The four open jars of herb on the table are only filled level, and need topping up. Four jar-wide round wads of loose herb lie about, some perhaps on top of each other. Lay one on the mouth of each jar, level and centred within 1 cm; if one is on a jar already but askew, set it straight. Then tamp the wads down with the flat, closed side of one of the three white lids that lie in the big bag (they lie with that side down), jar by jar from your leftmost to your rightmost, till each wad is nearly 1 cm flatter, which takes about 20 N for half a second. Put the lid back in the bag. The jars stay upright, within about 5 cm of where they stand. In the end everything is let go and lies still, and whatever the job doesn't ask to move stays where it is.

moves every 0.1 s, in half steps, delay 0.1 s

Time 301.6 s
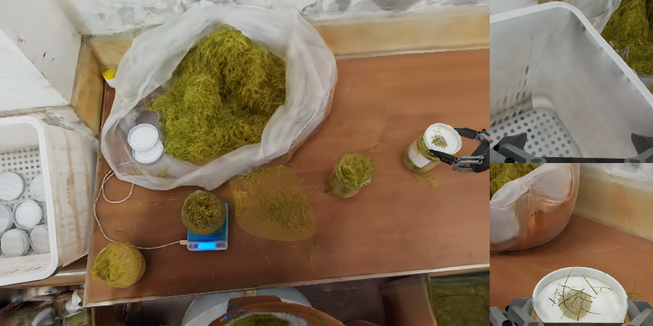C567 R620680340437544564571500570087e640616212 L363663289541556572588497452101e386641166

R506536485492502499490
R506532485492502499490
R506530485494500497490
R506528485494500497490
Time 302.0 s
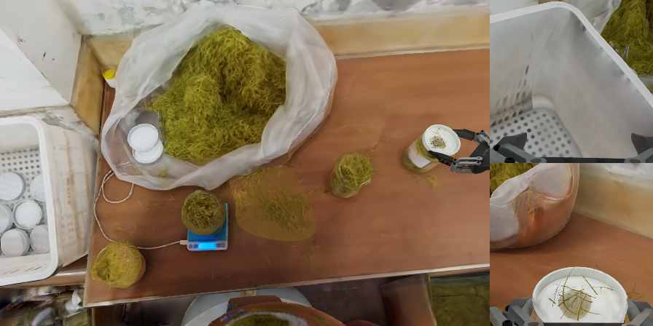C567 R620681340437544564572500570087e640615213 L363663289541556572588497452101e386641166

R506528485492500497490
R506528485492502499490
R506528485492502499490
R506528485492502499490
R506528485492500497490
R506528485492500497490
R506528485492500497490
R506528485492502499490
R506526485494502499490
R503512492494500497490
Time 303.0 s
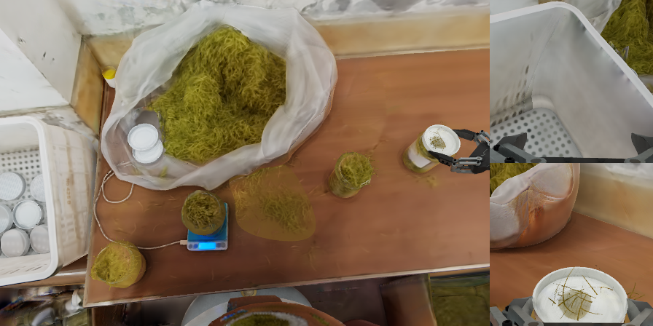C567 R620681340437544564572500570087e640615213 L363663289541556572588497452101e386641166

R500496500492500497490
R469466502494500499490
R439436502
R411420505
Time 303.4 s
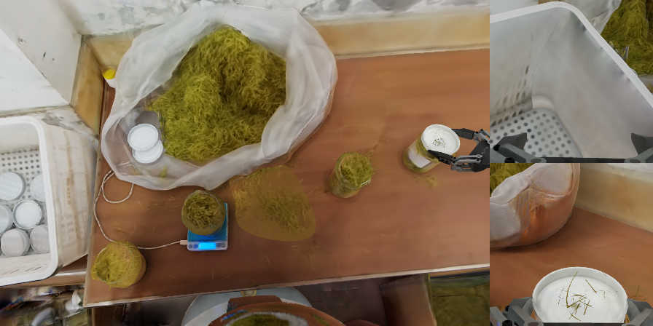C567 R618678340438548563572502569087e640616211 L363663289541556572588497452101e386641166

R397422505
R391428500
R393428501
R393428501
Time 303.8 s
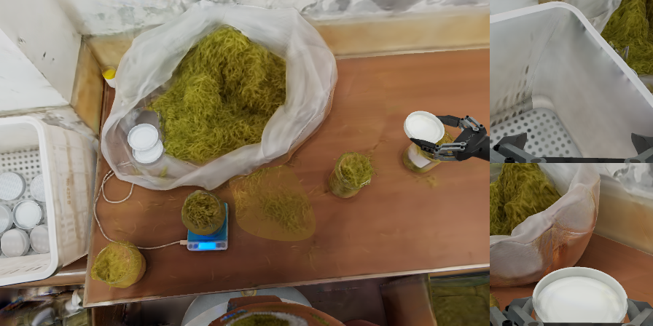C567 R599664341438547563572502569087e639619205 L363663289541556572588497452101e386641166

R393430501
R393430499
R393430501
R393430501
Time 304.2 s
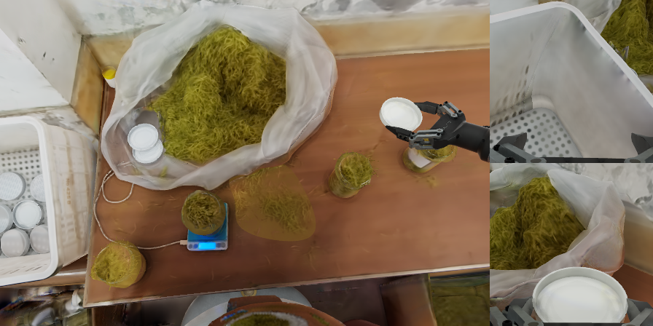C567 R579650342438547563572502569087e639620206 L363663289541556572588497452101e386641166

R395432499
R436458498
R474484497
hold
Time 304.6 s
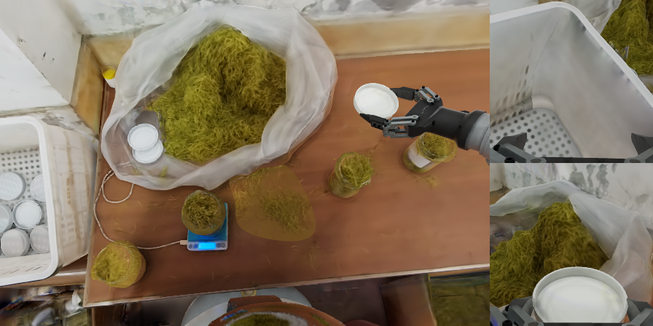C567 R563640342437546563571501570087e640618212 L363663289541556572588497452101e386641166

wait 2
R498500502e501498504
R486500514e503488521
R466500528501498496490e506476545
R448500542501496496490e506464567
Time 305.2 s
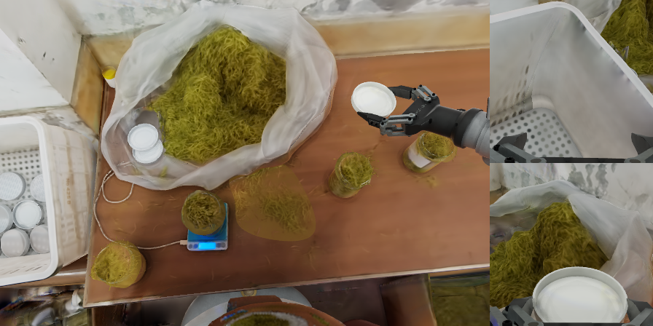C567 R561640344438547563572501570087e640617215 L363663289541556572588497452101e386641166

R431500554500494498490e503456589
R414508562500492498490e496452608
R393516565498492498490e484452625
R375524565496494498490e473452638
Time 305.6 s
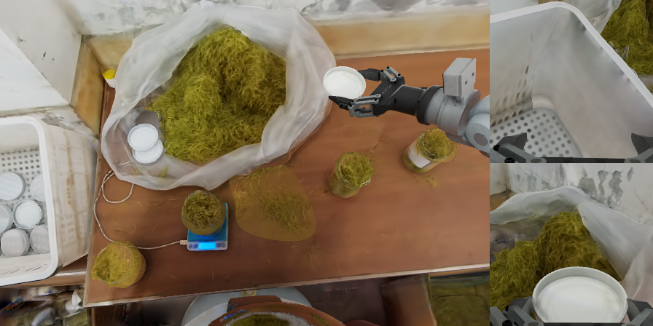C567 R545640355436548560568500573087e640608234 L363663289541556572588497452101e386641166

R355532560496494499490e455458646
R341546548494494501490e439468650
R328558535492494501490e423478649
R320568520490496501490e407488646
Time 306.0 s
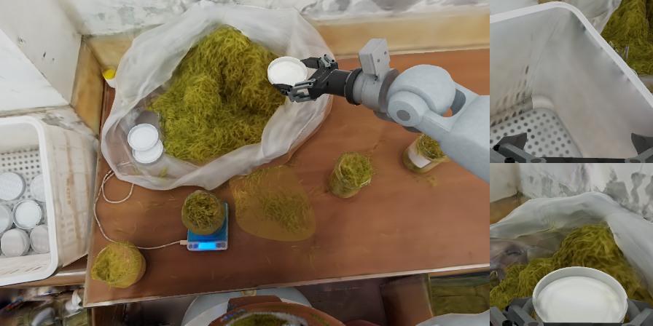C567 R515647366434549556566503575087e630601263 L363663289541556572588497452101e386641166

R318576501488498500490e392500638
R321580483486498500490e382510624
R325582466486498500490e375518609
R337580453486500498490e373524593
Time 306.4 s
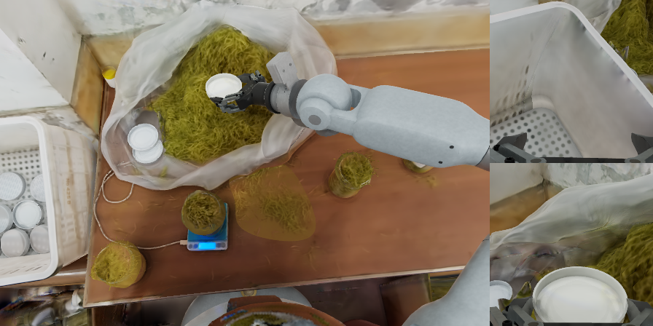C567 R478662365433554551565510575087e608600290 L363663289541556572588497452101e386641166

R352580441484500498490e378528575
R369570435486500498490e386530558
R391562438488500497490e400530542
R412550443490500497490e418526530
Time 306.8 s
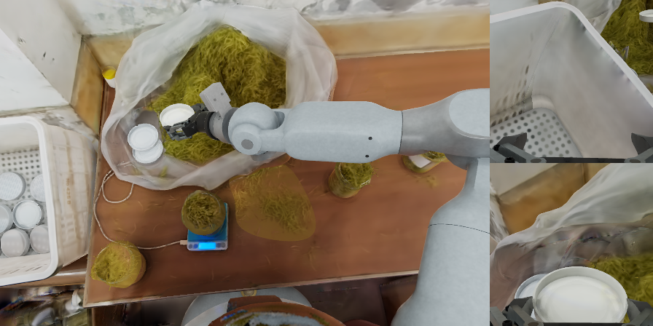C567 R449677353434560545565516574087e585605304 L363663289541556572588497452101e386641166

R439534458492502499490e439520519
R465520475e465512510
R487506494e485504504
hold
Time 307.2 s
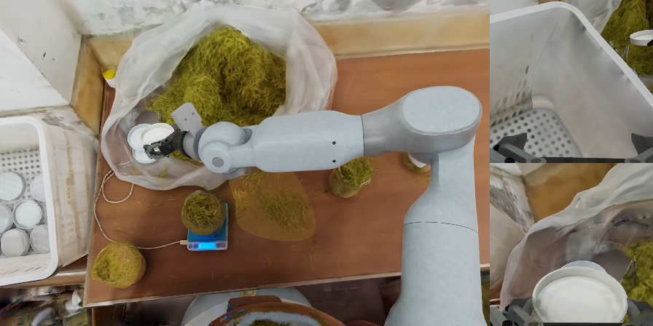C567 R438683345435563543566519573087e573608308 L363663289541556572588497452101e386641166

hold
hold
hold
hold
hold
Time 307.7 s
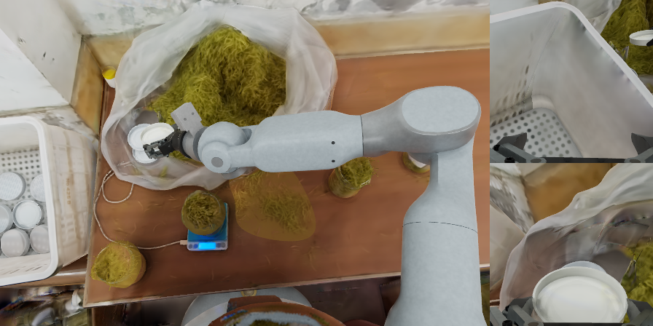C567 R438683346435563543566519573087e573609308 L363663289541556572588497452101e386641166

hold
R487514523
R476526547
R480528550
R483528554
R477532558
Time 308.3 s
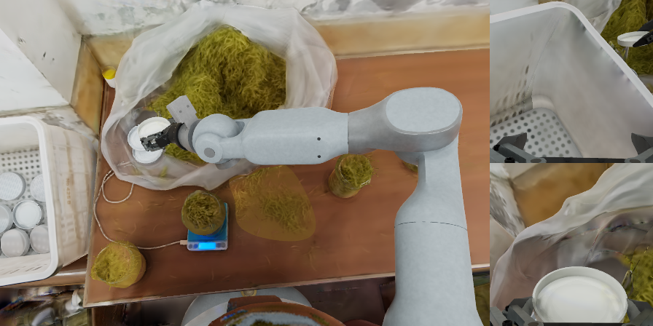C567 R434687353434562543566519573087e568611309 L363663289541556572588497452101e386641166

R482530550
R480532550e466534502
R473536553e458538501
R476532543
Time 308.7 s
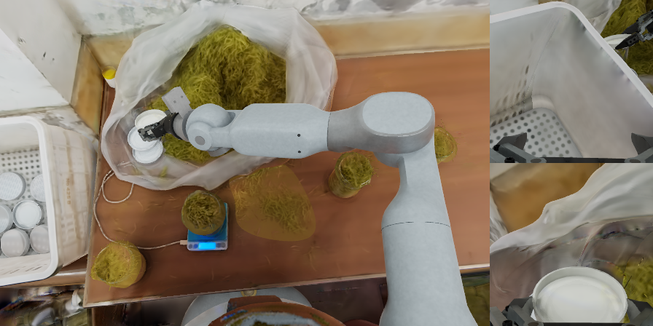C567 R429693363435562543566519573087e561616310 L363663289541556572588497452101e386641166

R476534543
R468542544
R473542537
R489534521
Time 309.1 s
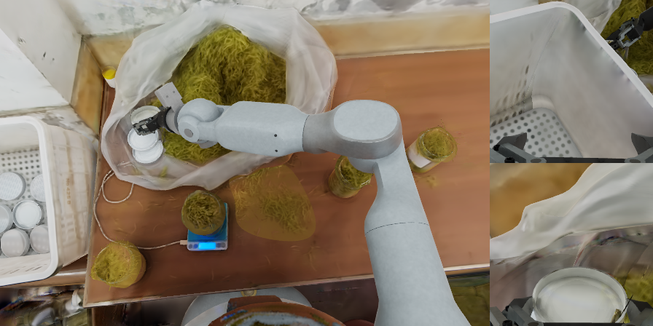C567 R423700371434562543565519573087e552621310 L363663289541556572588497452101e386641166

R499532508
R501528496
R501520494
R500508498500500500515
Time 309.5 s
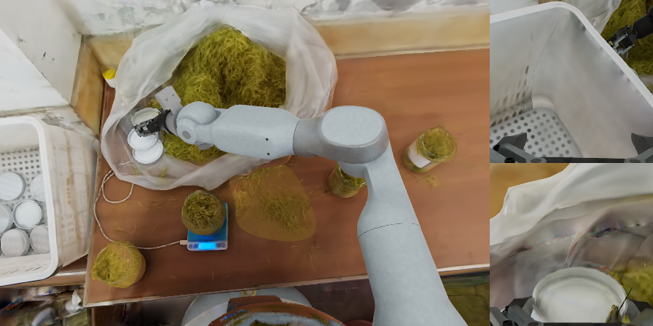C567 R422705372435562543566519573087e548624309 L363663289541556572588497452101e386641166

R500504498498500500515
R498500498500498500513
R498500498500498500505
hold
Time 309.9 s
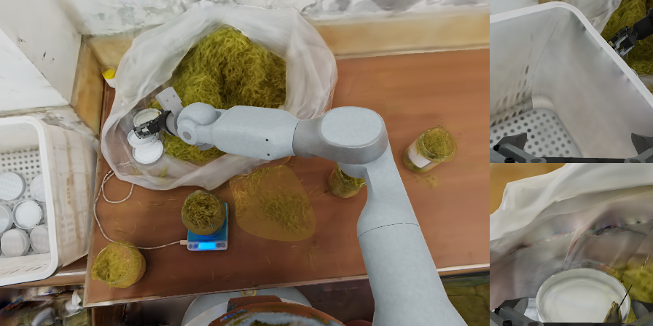C567 R422706372435563543566519573100e549625309 L363663289541556572588497452101e386641166

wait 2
R520478488
R537456474
R546434457
R540428439
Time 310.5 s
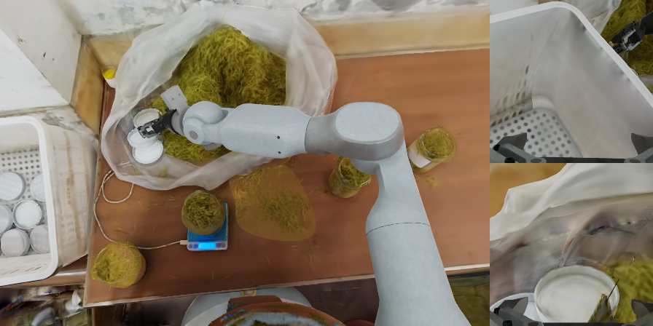C567 R428701370435563543567519572100e555621310 L363663289541556572588497452101e386641166

R536430426
R534434420
R533436413
R533436415
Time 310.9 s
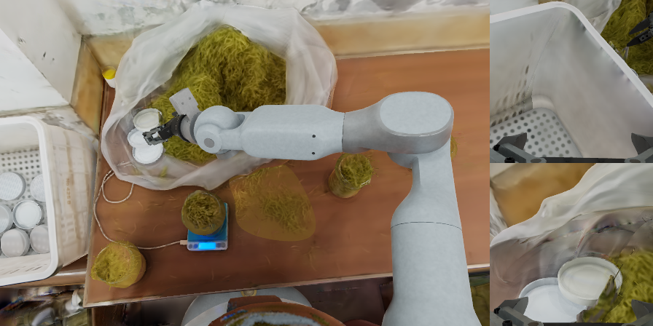C567 R436688357436563543567519572100e569613309 L363663289541556572588497452101e386641166

R533436415
R533436415
R517460446
R503484478e510502497
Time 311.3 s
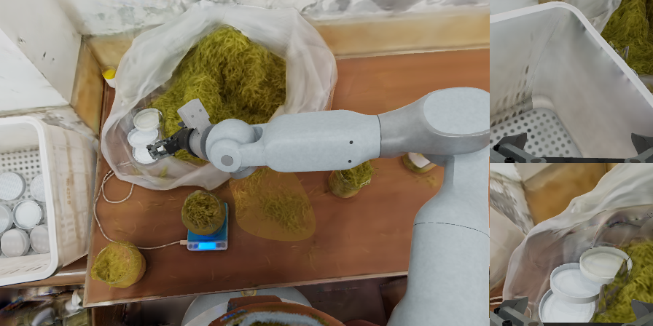C567 R443677343435563543566519573100e579607306 L363663289541556572588497452101e386641166

hold
hold
hold
hold
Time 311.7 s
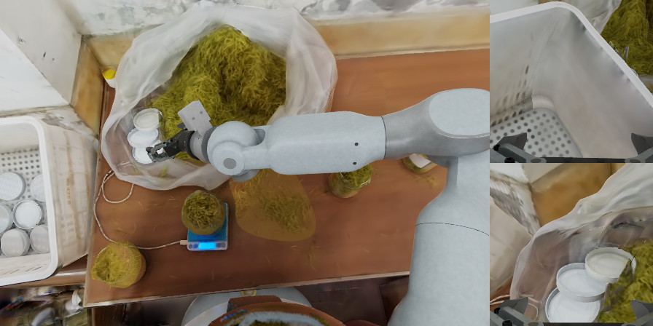C567 R443676341435563542566519573100e580607306 L363663289541556572588497452101e386641166

hold
hold
hold
hold
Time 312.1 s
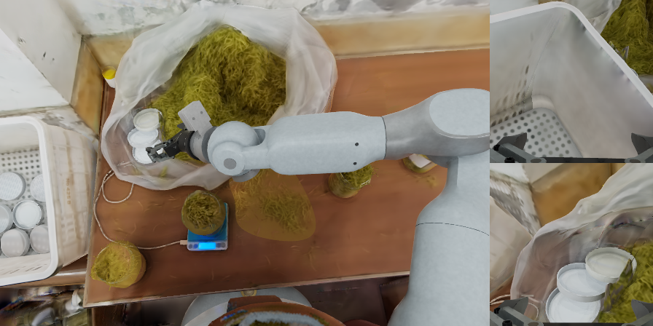C567 R444676341435563542566519573100e580607306 L363663289541556572588497452101e386641166

hold
hold
hold
hold
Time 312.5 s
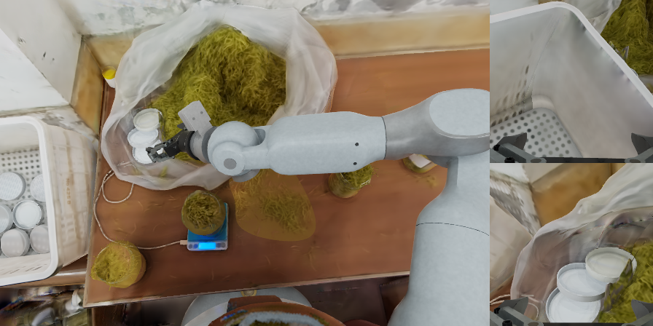C567 R444676341435563542566519573100e580607306 L363663289541556572588497452101e386641166

hold
hold
hold
hold
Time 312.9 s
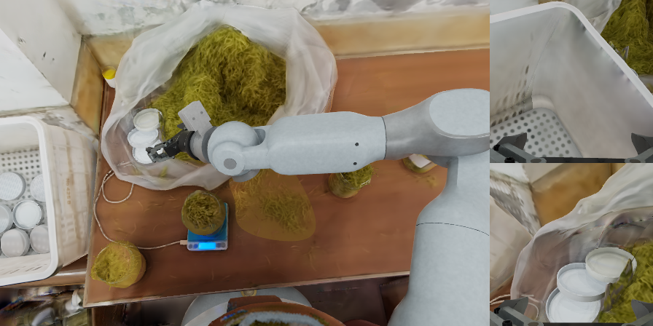C567 R444676341435563542566519573100e580607306 L363663289541556572588497452101e386641166

done
